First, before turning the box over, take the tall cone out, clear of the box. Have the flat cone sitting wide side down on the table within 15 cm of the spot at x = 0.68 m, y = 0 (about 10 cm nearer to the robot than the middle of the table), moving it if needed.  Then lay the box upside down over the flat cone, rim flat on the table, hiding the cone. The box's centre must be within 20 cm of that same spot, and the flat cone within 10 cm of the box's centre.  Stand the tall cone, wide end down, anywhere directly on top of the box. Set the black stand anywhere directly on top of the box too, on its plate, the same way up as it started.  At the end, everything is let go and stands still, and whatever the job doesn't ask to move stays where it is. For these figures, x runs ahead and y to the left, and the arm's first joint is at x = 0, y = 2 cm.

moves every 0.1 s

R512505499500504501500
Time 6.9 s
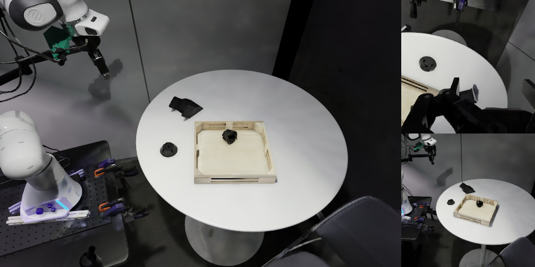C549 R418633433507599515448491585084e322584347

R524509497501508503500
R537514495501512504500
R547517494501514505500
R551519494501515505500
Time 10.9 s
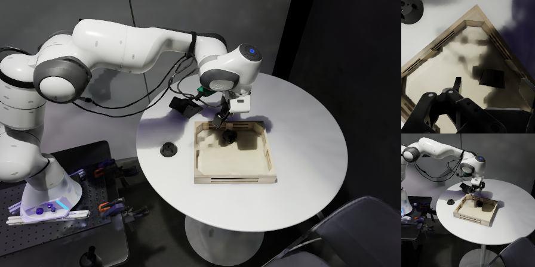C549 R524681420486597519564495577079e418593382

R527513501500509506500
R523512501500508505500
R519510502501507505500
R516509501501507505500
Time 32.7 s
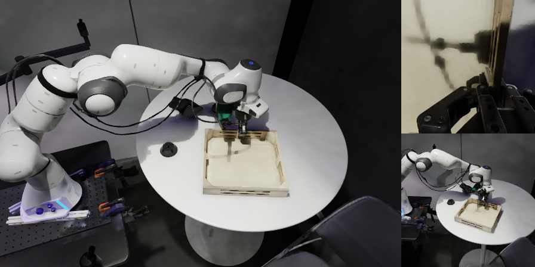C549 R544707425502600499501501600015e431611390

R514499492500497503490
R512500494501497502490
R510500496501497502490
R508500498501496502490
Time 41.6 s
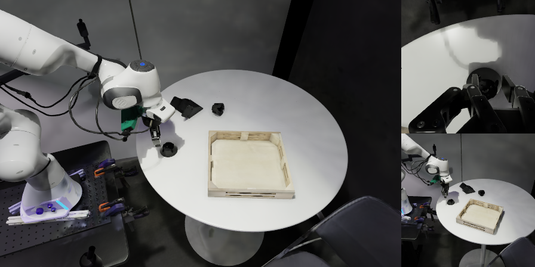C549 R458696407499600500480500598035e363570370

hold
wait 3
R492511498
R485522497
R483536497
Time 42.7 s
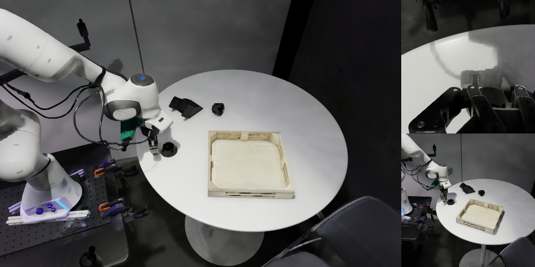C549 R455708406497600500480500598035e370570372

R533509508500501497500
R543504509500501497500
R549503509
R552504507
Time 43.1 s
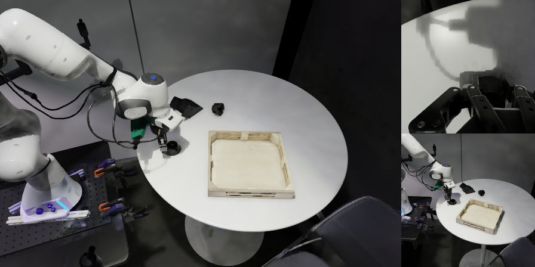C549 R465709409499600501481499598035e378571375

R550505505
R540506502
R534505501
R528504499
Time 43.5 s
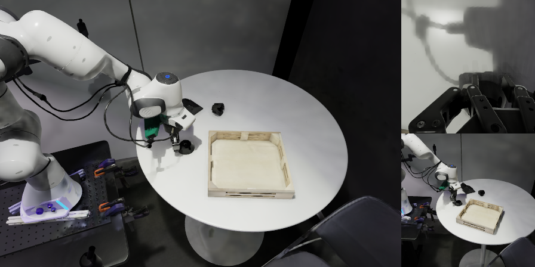C549 R476710412500600501482499598035e387574378

R524502499
R521502498
R518502497
R512502496
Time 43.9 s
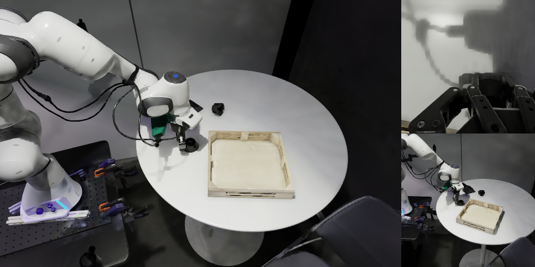C549 R481710413499600501482499598035e391575379

R511502495
R511501495
R512501495
R513501495
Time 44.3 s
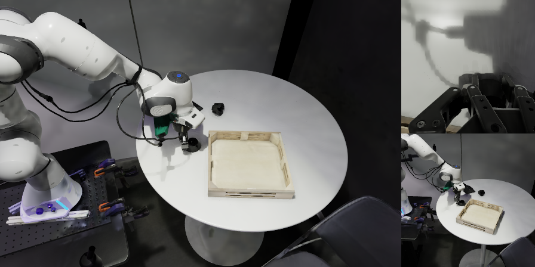C549 R484710413499600501482499598035e393576380

R510501495
R507502495
R505502494
R503502494
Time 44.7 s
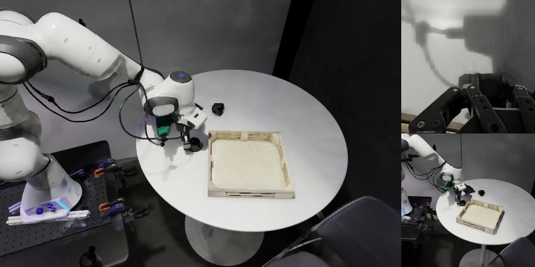C549 R485710414499600501482499598035e394576380

R503501494
R503501494
R502501494
R502501496
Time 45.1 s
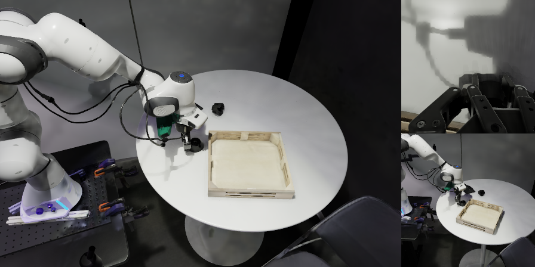C549 R486710412500600500481500598035e394577380

R501500498
hold
hold
hold
R497488500
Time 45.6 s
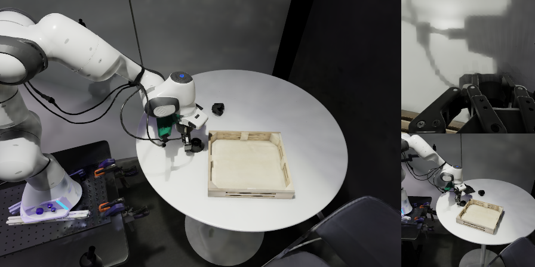C549 R486710412500600500481500598035e394577380

R494476499
R504462487500502500500
R514450475501503499500
R524454466501504499500
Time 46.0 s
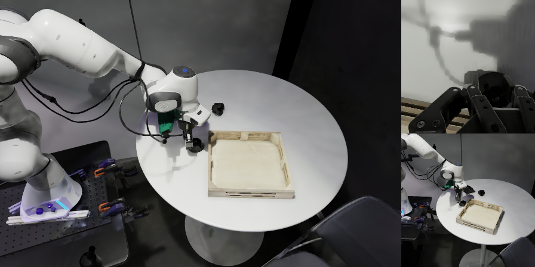C549 R488704410499600499482501598035e392576379

R529463463501503499500
R530475466501503500500
R520487479
R522492482501501501505
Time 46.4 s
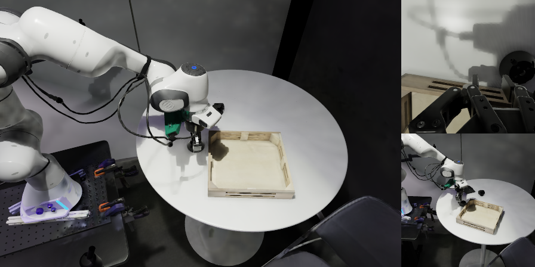C549 R497693397500600499487501599035e392575376

R526494482501501501505
R533494478
R528496483501501500500
R530496481502501500500
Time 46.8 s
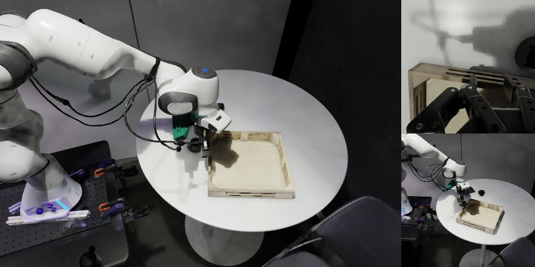C549 R505691390500600498489502599040e396577375

R531496481502502501500
R535495477
R528497484
R531498484503501500500
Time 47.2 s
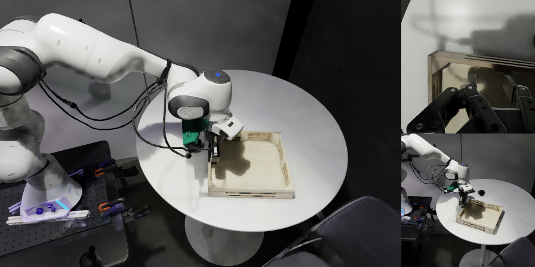C549 R513689382500600497492502600040e401579374

R533498483503502500500
R537497480503502500500
R530498486503501500500
R532499484503501501500
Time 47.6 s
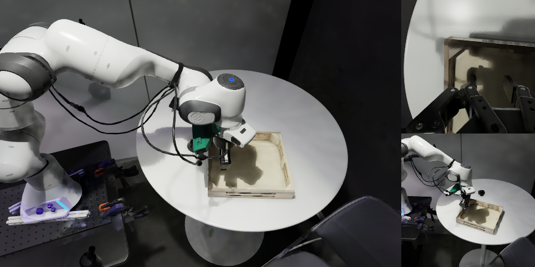C549 R522687374500600498495502600040e407583373

R534500483503502501500
R539500480503502500500
R532501485
R533503484503501500500
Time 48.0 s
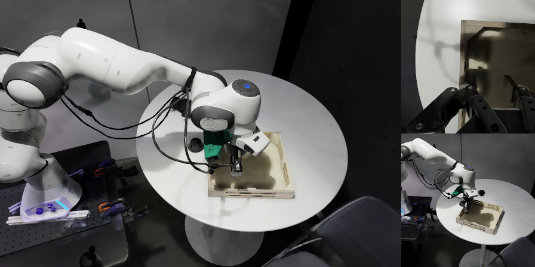C549 R530687367500600498498502600040e414588372

R533504485
R535504484503501500500
R530504489
R527507491
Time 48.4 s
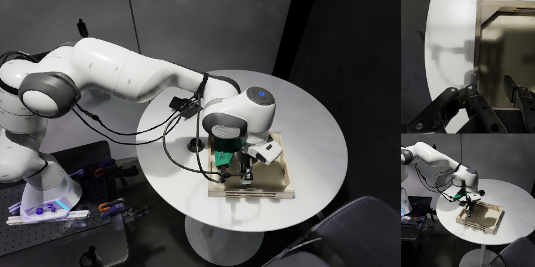C549 R537687360499600498500502600040e420593370

R523508495503500500500
R521508496
R519508497503500499500
R517507498
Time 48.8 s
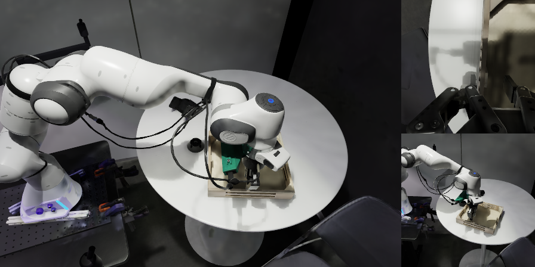C549 R541689357499600498501502600040e424597369

R513505501
R511505502503500500500
R510506503
R510507503
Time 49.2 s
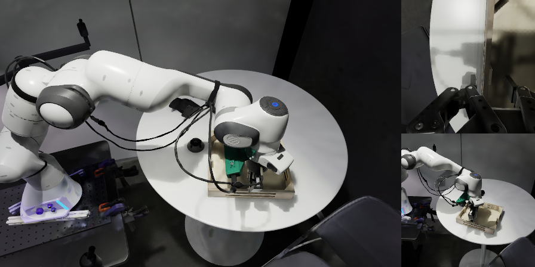C549 R544690356499600498502502600040e427600369

R510508502
R508507503
R507505504
R505503506
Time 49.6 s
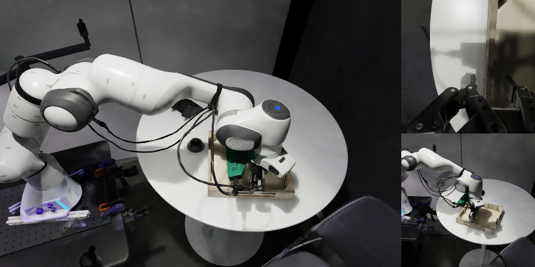C549 R545692355499600498502502600040e428602368

R505501506
R504501507
R504501507
R503501505
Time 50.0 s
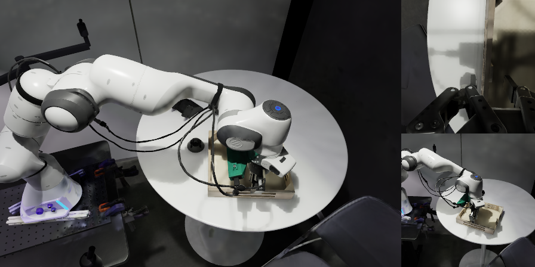C549 R546692356499600499502501600040e428602368

R502501503
hold
hold
hold
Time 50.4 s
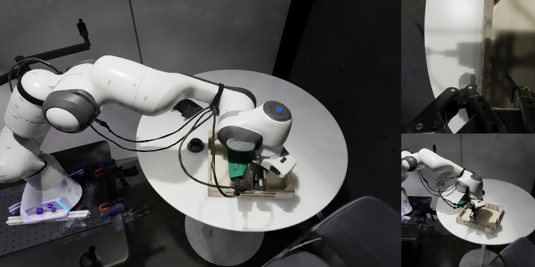C549 R546692356499600501501499600040e429603368

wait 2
R500510500
R501521500499499500500
R501533500
R502542500
R503540500
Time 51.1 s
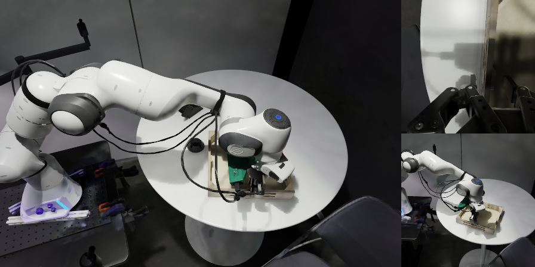C549 R546699356497600500500500600040e431605368

R502534501
R502521502500500497460
R501509502500500497460
R501502502500500497463
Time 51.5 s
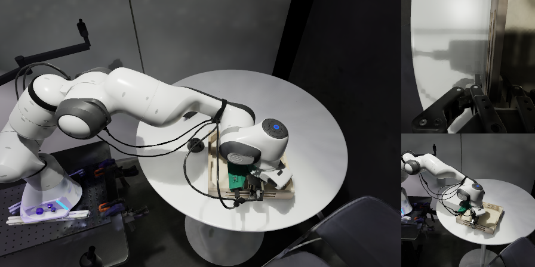C549 R546708356497600500500500600024e433609368

R500499502500500497472
R500499502500500497480
R499499502500500497486
R499499502500500498486
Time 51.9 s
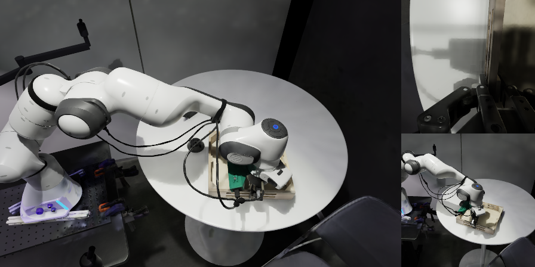C549 R547708356498600500500500600015e433608368

R498499502500500498486
R498499502
R498499502
R497499502
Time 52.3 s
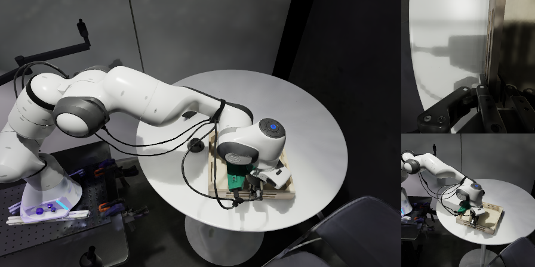C549 R547708356500600500500500600015e432607369

R497499502
R497490502
R498481501
R498472501
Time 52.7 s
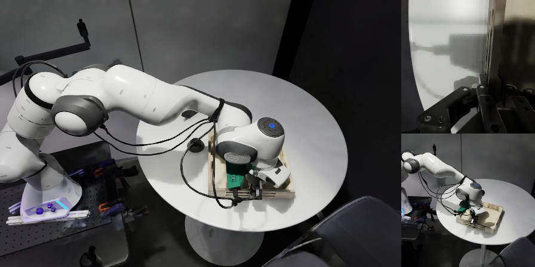C549 R547707356501600500500500600015e431606369

R498464500
R497462499
R497463499
R497472498
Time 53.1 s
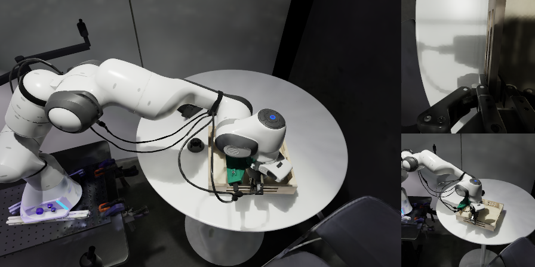C549 R547699357502600500500500600015e429603369

R498480497
R499487497
R499491496
R500492496
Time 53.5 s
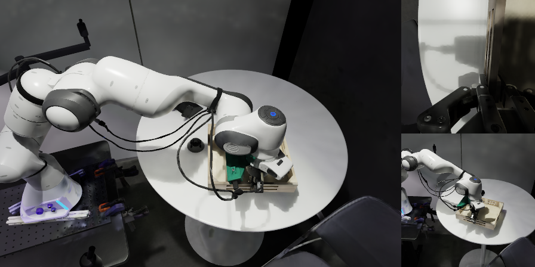C549 R546697357502600501500499600015e429602369

R500491496
R501491496
R502493496
R503496497
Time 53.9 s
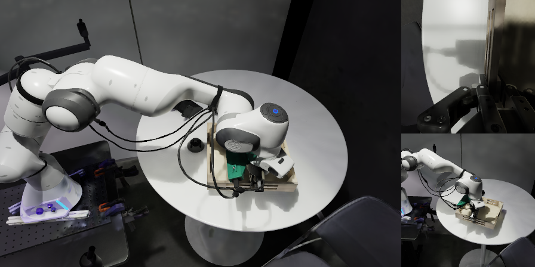C549 R546695357500600500500500600015e429602369

R502500498
R502502499
R502504500
R502504500
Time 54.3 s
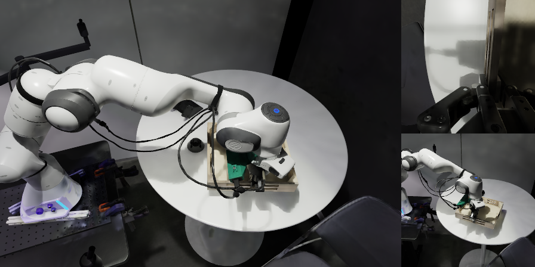C549 R546694356500600500500500600015e429602369

R502503500
R502502500
R502501500
hold
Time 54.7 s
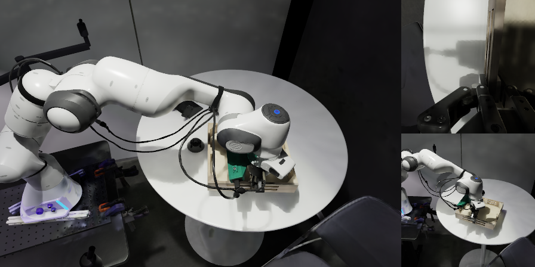C549 R546695356499600500500500600015e429603369

hold
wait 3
R498489501499499500490
R496478501498498500490
R485462500493494500490
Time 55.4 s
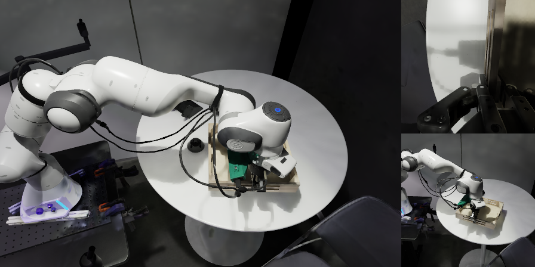C549 R547694356500600499500501600015e429603368

R473450500487490500490
R465442500483487500490
R458441500480486499490
R457445498479486499490
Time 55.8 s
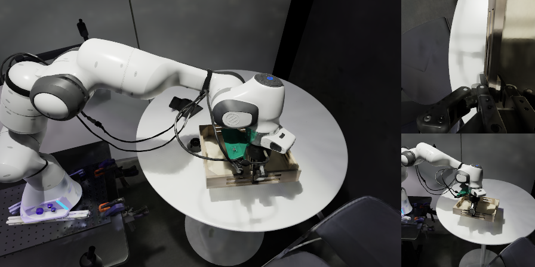C549 R544677354504598479488521597015e422595372

R457450495479487498490
R462455493479487497490
R466459493480487496490
R472466495480487494490
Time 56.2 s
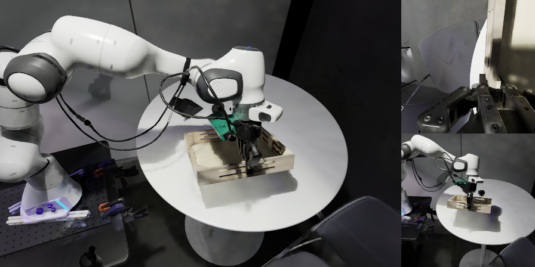C549 R537662351509590457477544587015e411586376

R476472498480486493490
R480477501480486492490
R482479504481486492490
R484480507481485491490
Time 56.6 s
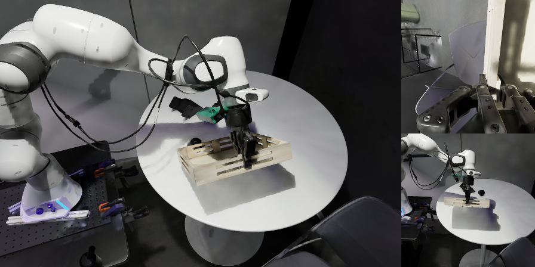C549 R535652350522576439473565571015e403580377

R485480509481485491490
R486480512481485490490
R486480515482486490490
R486482519482486489490
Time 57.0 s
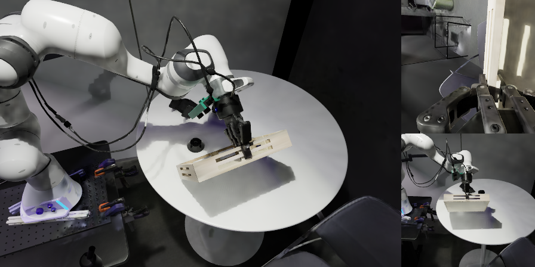C549 R534645353536557426474582551015e396577378

R487483522482485489490
R485486526482486489490
R484488528482486490490
R481491531482488489490
